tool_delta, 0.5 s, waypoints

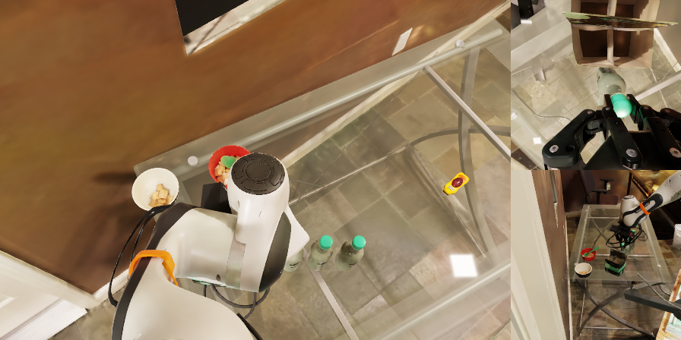R 5 804 237, 0 100 1, 4 -1 100, 26. Camera 958, 0 89 45, 100 1 0

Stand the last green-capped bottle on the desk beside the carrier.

R501501501500500500521
